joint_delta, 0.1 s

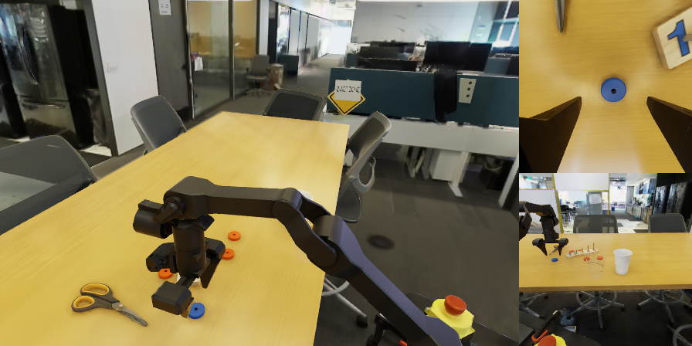R joints 22 141 133 -82 0 1, 438 179 46, -1 -1 -100, 37 -93 1, 78. Camera 35 457 559, 59 -69 -42, -75 -66 3

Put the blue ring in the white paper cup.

R500508504501501500489
